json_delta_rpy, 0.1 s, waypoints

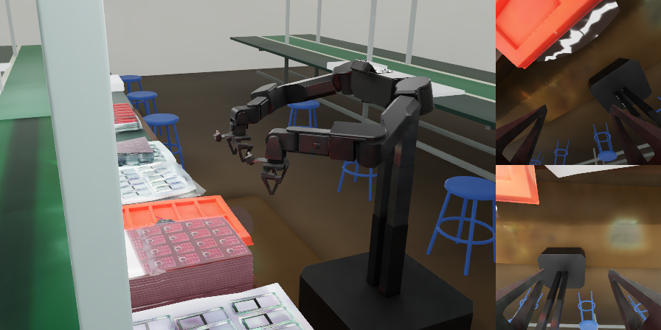R 624 -213 133, 1 0 -100, -1 -100 0, 99. L 637 162 143, 0 0 -100, -62 -78 0, 99. Base. Camera 1342 1626 812, -36 -87 -34, -92 38 0

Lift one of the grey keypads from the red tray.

{"right": {"position": {"x": 0.1, "y": 0.0, "z": 0.1}, "rotation": {"roll": 0.2, "pitch": -0.2, "yaw": 0.2}}, "left": {"rotation": {"roll": -0.1, "pitch": 0.2, "yaw": -0.3}}, "base": {"forward": 14.3, "left": -0.4, "turn_left": 0.0}}
